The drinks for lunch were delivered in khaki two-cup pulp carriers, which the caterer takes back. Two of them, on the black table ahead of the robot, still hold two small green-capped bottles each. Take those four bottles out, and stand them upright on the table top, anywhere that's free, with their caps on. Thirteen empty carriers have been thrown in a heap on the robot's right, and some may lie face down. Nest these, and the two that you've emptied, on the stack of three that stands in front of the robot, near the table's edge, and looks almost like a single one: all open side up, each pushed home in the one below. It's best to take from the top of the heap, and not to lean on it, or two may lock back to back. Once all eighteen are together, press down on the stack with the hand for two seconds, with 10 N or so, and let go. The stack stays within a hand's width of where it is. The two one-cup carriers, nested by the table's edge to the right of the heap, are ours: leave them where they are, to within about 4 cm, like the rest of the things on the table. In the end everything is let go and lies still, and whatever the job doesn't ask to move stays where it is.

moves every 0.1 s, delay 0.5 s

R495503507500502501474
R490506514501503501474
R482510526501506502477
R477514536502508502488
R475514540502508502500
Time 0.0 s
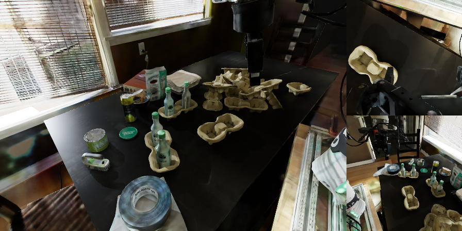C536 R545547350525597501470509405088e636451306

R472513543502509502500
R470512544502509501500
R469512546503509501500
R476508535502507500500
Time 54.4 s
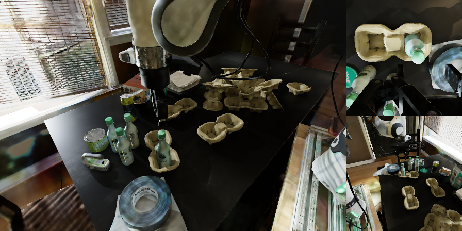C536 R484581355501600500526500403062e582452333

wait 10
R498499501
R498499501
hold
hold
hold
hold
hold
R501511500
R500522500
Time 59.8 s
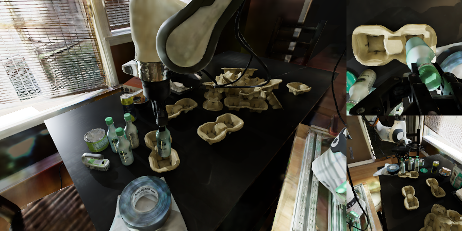C536 R484588356500600501526501403025e578454336

hold
R499502500
R499502500
R499502500
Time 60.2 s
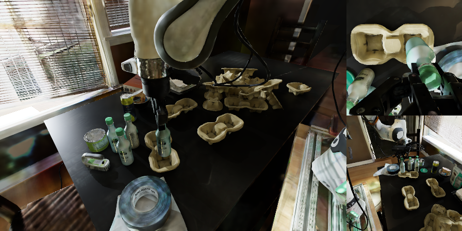C536 R483587355500600500526500404025e578454336

R499502500
R499502500
R499502500
R499502500
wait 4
R495500491
R491500482
R483501470
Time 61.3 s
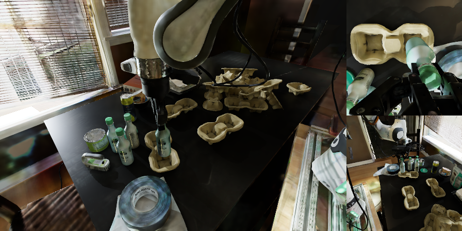C536 R483587355500600500526500404025e578454336

R476502461
R473502459
R466503468
R460504480
R456504490
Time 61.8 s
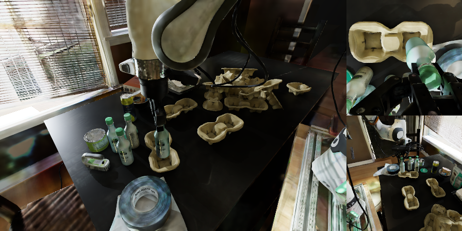C536 R481587352500600499527499404025e577454335

R455506507
R456507520
R456508530503500499490
R468507526503500499490
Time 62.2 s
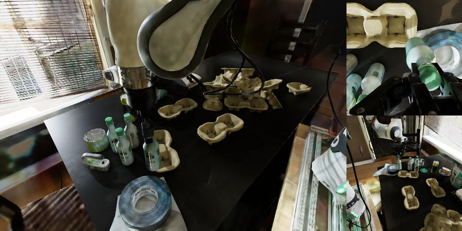C536 R472587340499600498527498404025e572457335

R473517523503499499490
R479525518503499499490
R484525514503498499490
R488527510503498499490
